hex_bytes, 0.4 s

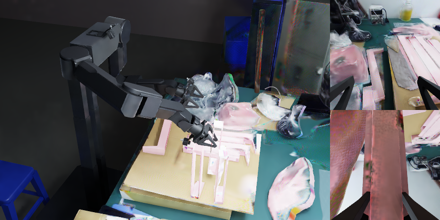R 214 1066 1310, 78 61 -14, 20 -3 98, 38. L 184 1138 1746, 89 35 -30, -32 1 -95, 99. Camera 1361, 0 56 83, 100 0 0

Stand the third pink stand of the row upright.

8A982E85C7EA8047F4FFF80080080080080080001D
